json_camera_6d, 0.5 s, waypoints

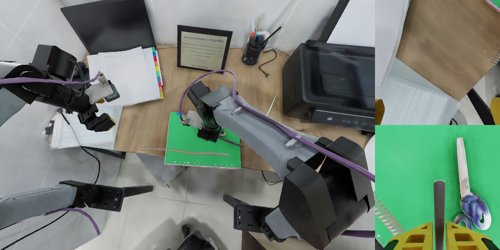R 82 32 586, 5 35 94, 39 -87 30, 7. L -273 -46 518, 29 18 94, 54 78 -31, 92. Camera 628, -5 -34 -94
{"right": {"position": [0.082, 0.032, 0.586], "rotation": [-0.920, -0.348, 0.181, 0.388, -0.871, 0.300], "gripper": 0.007}, "left": {"position": [-0.273, -0.046, 0.518], "rotation": [0.790, -0.600, -0.126, 0.542, 0.780, -0.313], "gripper": 0.092}}

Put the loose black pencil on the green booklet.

{"right": {"position": [0.067, 0.040, 0.609], "rotation": [-0.906, -0.373, 0.201, 0.419, -0.858, 0.297], "gripper": 0.000}, "left": {"position": [-0.273, -0.046, 0.518], "rotation": [0.789, -0.601, -0.127, 0.543, 0.779, -0.313], "gripper": 0.093}}
